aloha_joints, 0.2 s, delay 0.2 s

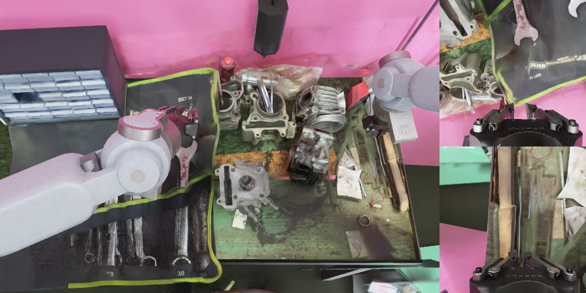R joints -125 -55 50 88 -30 33 -28, 495 -387 17, 8 -22 -97, 0 98 -22, 8. L joints -14 -37 50 -126 60 -29 64, 506 82 203, 65 -23 -72, 34 94 0, 20. Camera 114 51 918, 39 -3 -92, -9 -100 0
[-0.249, -0.642, 0.864, -2.192, 1.040, -0.506, 1.115, 0.19, -2.185, -0.956, 0.876, 1.529, -0.522, 0.571, -0.493, 0.08]

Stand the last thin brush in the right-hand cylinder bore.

[-0.249, -0.642, 0.864, -2.192, 1.040, -0.506, 1.115, 0.19, -2.186, -0.989, 0.832, 1.520, -0.512, 0.544, -0.454, 0.08]
